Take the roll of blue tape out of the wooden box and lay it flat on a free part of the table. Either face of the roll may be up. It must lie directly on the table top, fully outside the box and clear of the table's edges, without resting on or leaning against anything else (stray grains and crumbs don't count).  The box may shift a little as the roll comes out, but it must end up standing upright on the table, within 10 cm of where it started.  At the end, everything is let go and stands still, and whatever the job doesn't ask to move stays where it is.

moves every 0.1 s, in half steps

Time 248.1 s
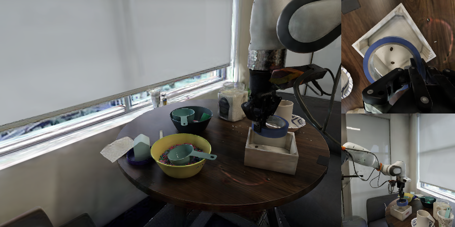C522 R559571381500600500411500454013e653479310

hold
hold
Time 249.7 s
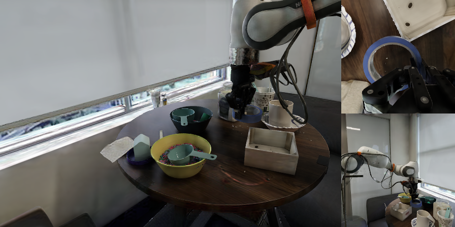C522 R553572410498600499422497438013e640486328

R470552568492480509490
R474564555492484509490
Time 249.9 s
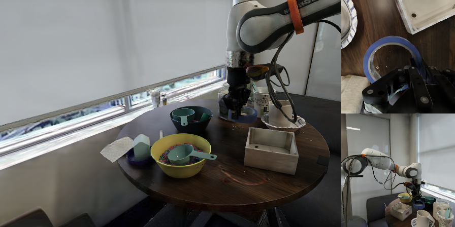C522 R552576414498600497424496435013e637489332

R477578536493488507490
R480586525496492510490
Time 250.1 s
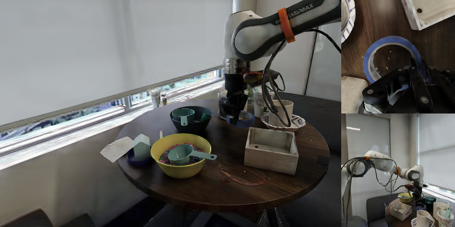C522 R552580416498600495425496434013e635491335

R482590516499494510490
R485570511499496510490
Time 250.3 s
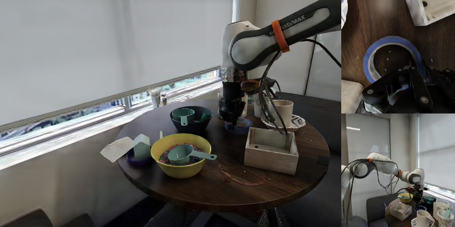C522 R550589418498600495426495433013e633493338

R490550505499496510490
R494526503499496510490
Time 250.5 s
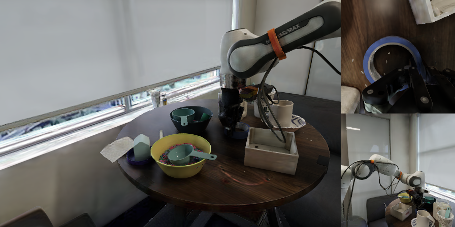C522 R550593418499600494426495433013e632494339

R496510502502496510490
R497506500502496510518
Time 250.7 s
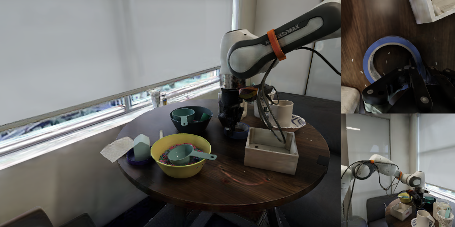C522 R550593418499600494426495433013e632494339

R497504500502498510518
R497480500502498510531
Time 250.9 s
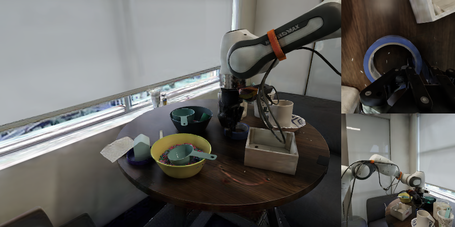C522 R549593418498600495426495433026e632494339

R499454499500496508522
R501410499500498508540
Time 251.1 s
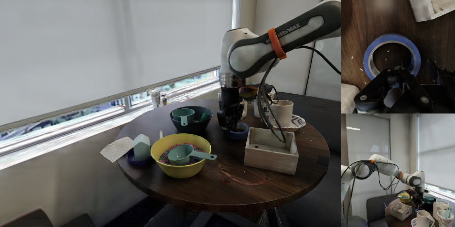C522 R549591419497600495426495433043e632494339

R503372497499498507540
R505390494497498506540
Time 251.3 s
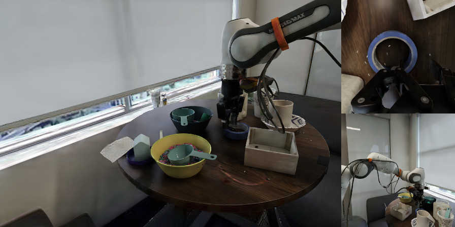C522 R548583419496600496426494433056e633492337

R507426493496498504537
R507468493494498503528
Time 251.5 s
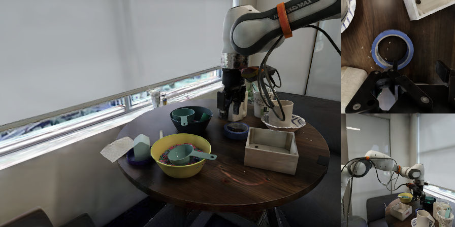C522 R549577419495600497426494433070e635491336

R505494494496498502518
R504502496496498502508
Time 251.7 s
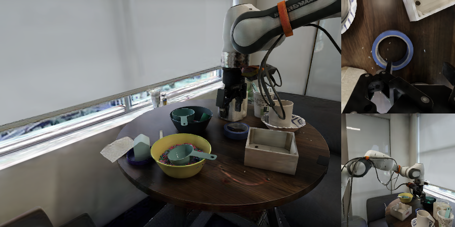C522 R549576419495600497426494433088e635491336

R503500497
R503500497
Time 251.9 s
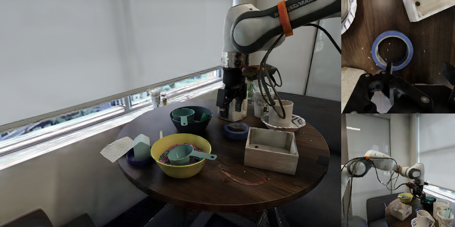C522 R549576418495600496426494433088e635491336

hold
hold
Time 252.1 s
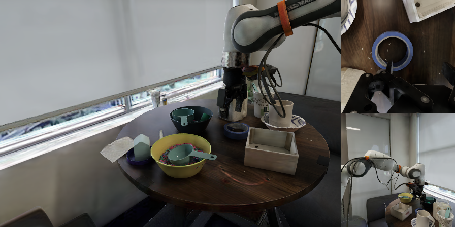C522 R549576418495600495427493432088e635491336

hold
hold
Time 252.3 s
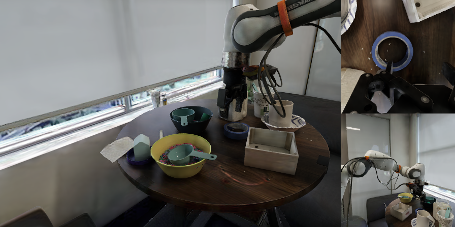C522 R549576418494600495427492432088e635491336

hold
hold
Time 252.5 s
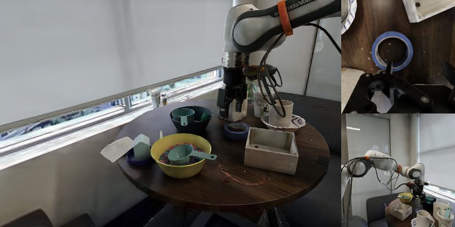C522 R549576418494600495427492432088e635491336

hold
hold
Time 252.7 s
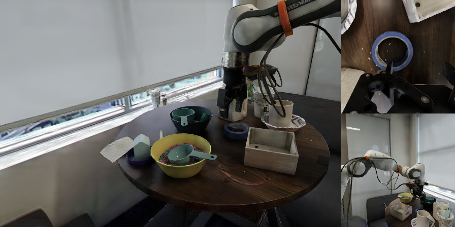C522 R549576418494600495427492432088e635491336

hold
hold
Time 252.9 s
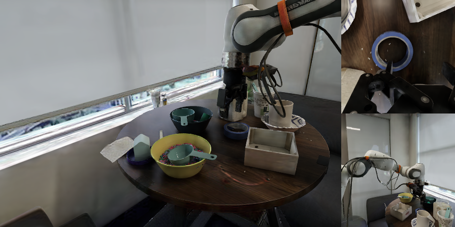C522 R549576418494600495427492432088e635491336

hold
hold
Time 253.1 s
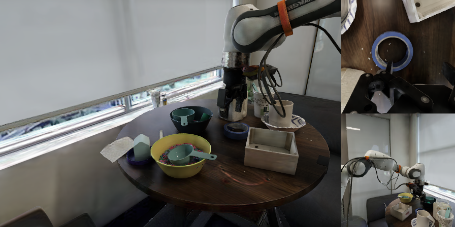C522 R549576418494600495427492432088e635491336

hold
hold
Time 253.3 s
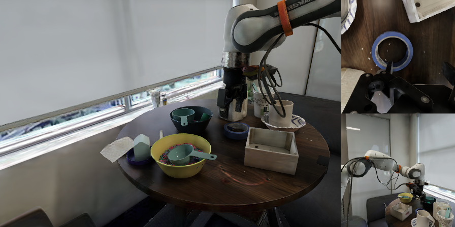C522 R549576418494600495427492432088e635491336

done
